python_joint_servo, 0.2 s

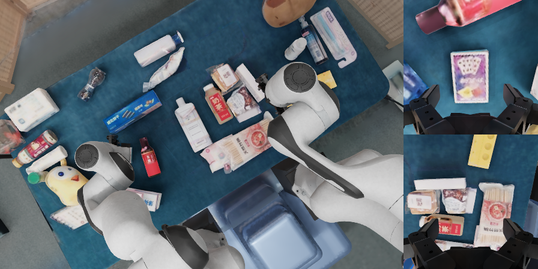R joints 8 -38 -2 -156 -1 118 50, 335 -208 277, 0 0 -100, -100 -6 0, 85. L joints 0 12 9 -142 -4 153 94, 470 332 67, -1 0 -100, -81 59 1, 85. Camera 316 59 1367, 4 -3 -100, -54 -84 0
right.servo_j([0.148, -0.664, -0.028, -2.723, -0.015, 2.061, 0.865])
right.gripper.move(0.085)
left.servo_j([0.003, 0.217, 0.163, -2.470, -0.069, 2.678, 1.635])
left.gripper.move(0.085)

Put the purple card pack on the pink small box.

left.servo_j([0.006, 0.237, 0.157, -2.468, -0.080, 2.698, 1.642])
